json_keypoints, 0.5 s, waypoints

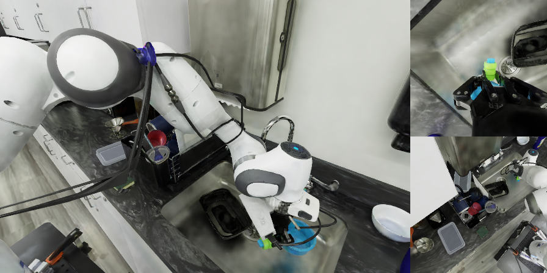R 496 -418 131, 0 1 -100, 69 72 1, 33. Camera 67 -451 742, 72 46 -51, 52 -85 -3
{"arm": {"points": [496.2, -419.5, 251.0, 477.9, -437.5, 130.8, 514.6, -399.3, 131.2]}}

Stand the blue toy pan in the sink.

{"arm": {"points": [503.0, -430.2, 243.4, 496.3, -436.0, 123.3, 510.6, -422.0, 123.5]}}
